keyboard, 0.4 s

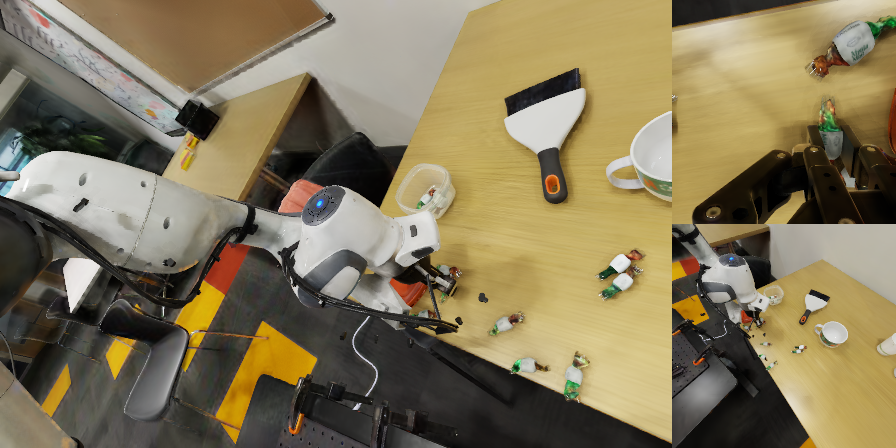R -275 617 329, 1 100 1, -71 0 71, 19. Camera 631, -54 59 60, 74 67 0

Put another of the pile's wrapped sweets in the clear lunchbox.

> r51 w23 x18
